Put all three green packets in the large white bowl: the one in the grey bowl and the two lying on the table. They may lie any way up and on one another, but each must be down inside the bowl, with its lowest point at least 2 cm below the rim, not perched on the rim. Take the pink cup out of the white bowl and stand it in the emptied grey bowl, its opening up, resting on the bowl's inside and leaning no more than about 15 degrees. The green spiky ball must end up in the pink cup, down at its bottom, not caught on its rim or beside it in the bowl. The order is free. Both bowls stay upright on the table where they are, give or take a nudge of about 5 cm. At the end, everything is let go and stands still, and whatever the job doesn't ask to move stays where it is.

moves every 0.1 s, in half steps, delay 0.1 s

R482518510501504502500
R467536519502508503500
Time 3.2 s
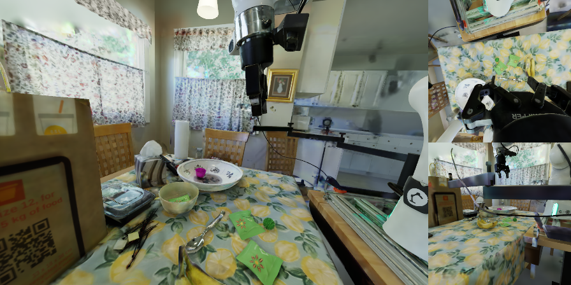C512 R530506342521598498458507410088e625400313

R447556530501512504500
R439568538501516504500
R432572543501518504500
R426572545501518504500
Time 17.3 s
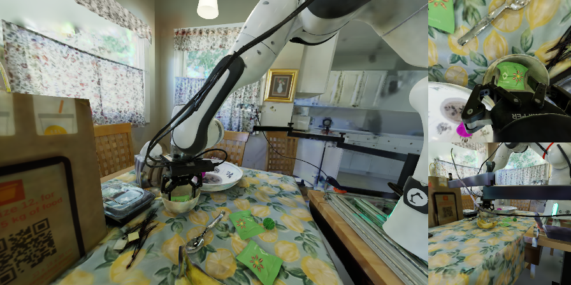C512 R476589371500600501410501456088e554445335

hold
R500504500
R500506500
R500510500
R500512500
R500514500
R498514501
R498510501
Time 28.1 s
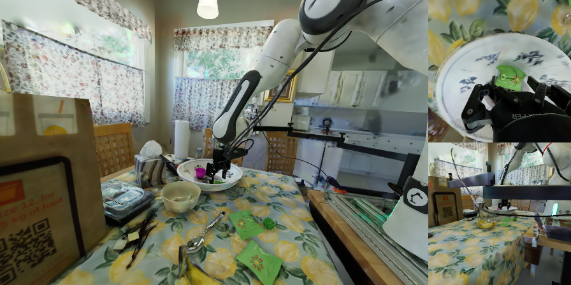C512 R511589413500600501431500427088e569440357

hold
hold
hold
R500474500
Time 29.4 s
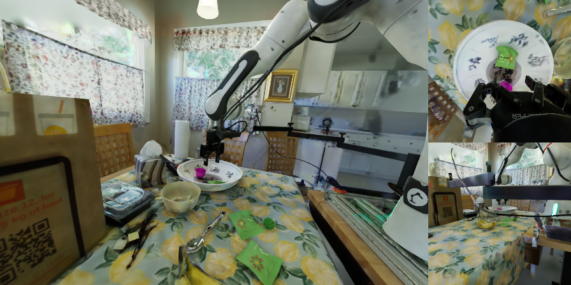C512 R501569421500600500431499427079e572435355

R453526558
R468524545
R476526539
R481526533
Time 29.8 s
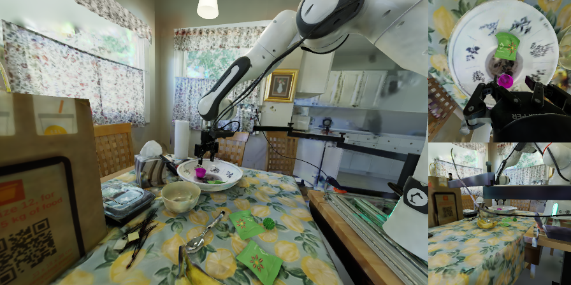C512 R494571427500600500432500427079e568442358

R485526530
R488524528
R490524527
R491522526
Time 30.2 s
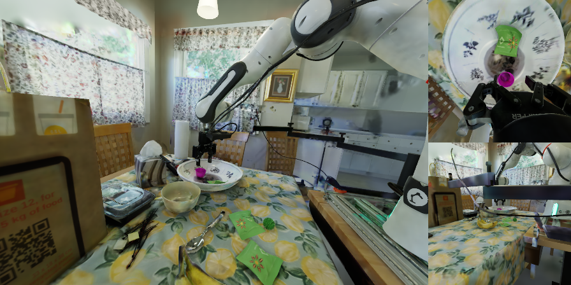C512 R492574429500600500432500427079e566446360

R491520526
R493520525
R496516522
R499512520
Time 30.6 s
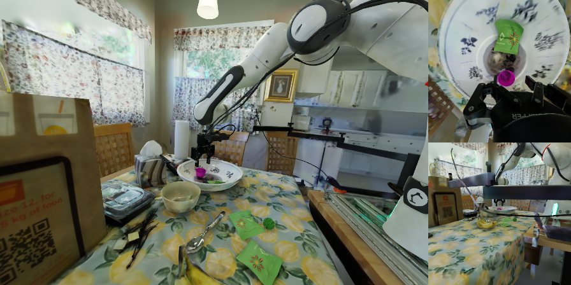C512 R490576430500600500432500427079e565450360

R503508518
R504506517
R506504515
R505504514
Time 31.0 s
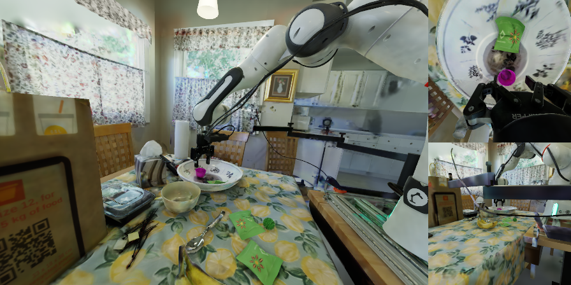C512 R490577431500600500432500427079e565451361

R504504509
R503504505
hold
hold
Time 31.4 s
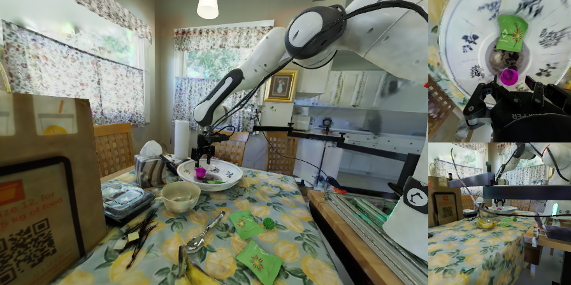C512 R490577433501600500432501427079e565452362

hold
R498498497
R498498497
hold
hold
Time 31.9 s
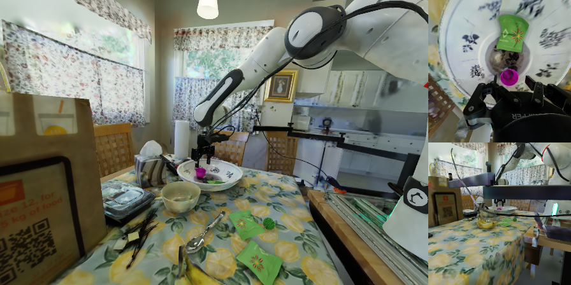C512 R490577433501600501432501427079e565452362

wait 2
R495510506
R490522510
R486532512
R488540511
R490534510
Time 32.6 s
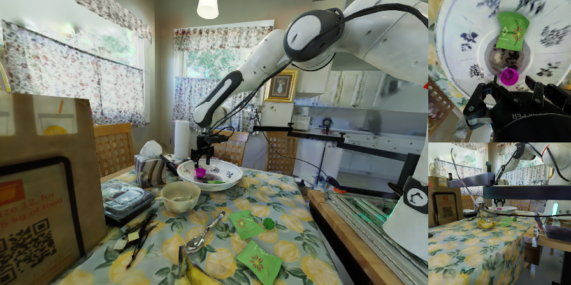C512 R489579433500600501432501427079e565454362

R493532507
R492526506
R493524505
R493524505
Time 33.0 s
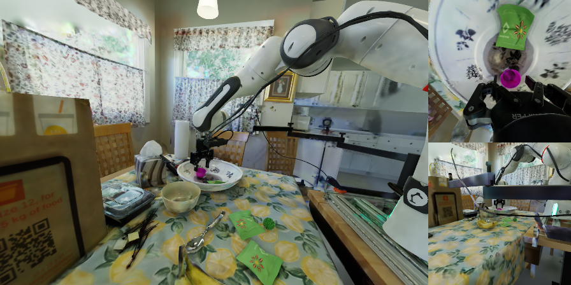C512 R489583434501600500432501427079e564457363

R495524503
R495524503
R493520505
R495514506
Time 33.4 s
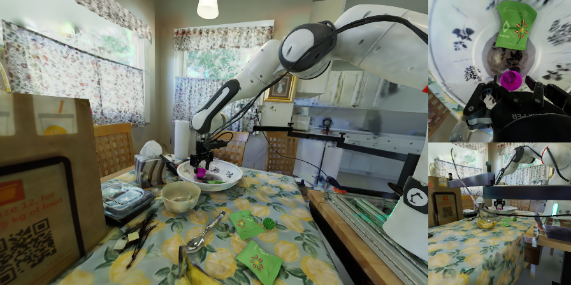C512 R489586434501600500432501427079e563460364

R493510507
R495508506
R493506505
R493506505502500503460
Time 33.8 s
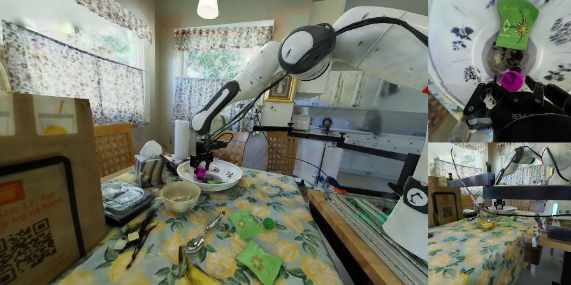C512 R489587434501600500432501427079e563460364

R495504503502500503460
R495504503501500502460
R498502501501500502460
R498502501500500500460
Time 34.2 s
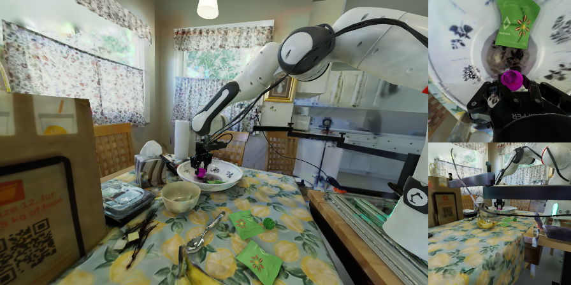C512 R488587434501600500432501427060e563461364

R500502500500500500460
R500502500500500500460
R498486487
R496472476
R494456460
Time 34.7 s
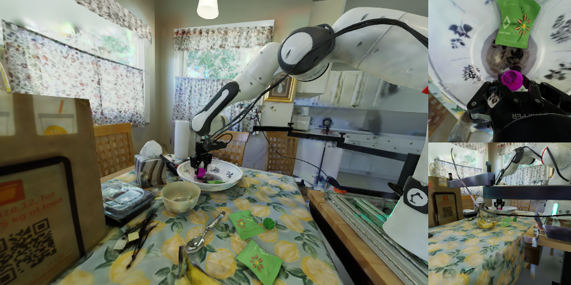C512 R488587434500600501432501427059e563461364

R496440449
R499416425
R502400406
R504402394
